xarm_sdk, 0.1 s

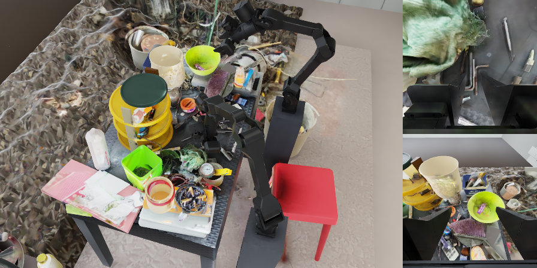R 354 -311 288, 78 -1 -63, 0 -100 1, 86. L 306 22 19, 11 8 -99, 45 -89 -2, 27. Camera 79 850 1157, 18 -60 -78, -96 -29 0
right.set_servo_cartesian([353.5, -311.0, 287.7, 178.7, -51.2, 1.2])
right.set_gripper_position(850)
left.set_servo_cartesian([306.4, 21.9, 19.1, -178.7, -7.6, 26.8])
left.set_gripper_position(271)

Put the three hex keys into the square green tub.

right.set_servo_cartesian([353.5, -311.0, 287.8, 178.8, -51.3, 1.2])
left.set_servo_cartesian([305.6, 22.1, 14.9, -178.7, -7.4, 26.6])
left.set_gripper_position(266)
